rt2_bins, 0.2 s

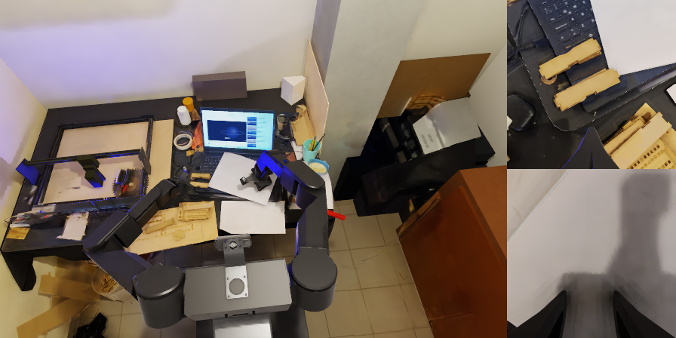R 534 -101 47, -5 19 -98, 95 32 1, 38. L 526 211 115, 45 -37 -81, -63 -77 0, 0. Camera -161 -49 1335, 52 -3 -85, -9 -100 -3

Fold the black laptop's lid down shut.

0 131 123 128 129 130 140 157 128 128 128 128 128 128 255
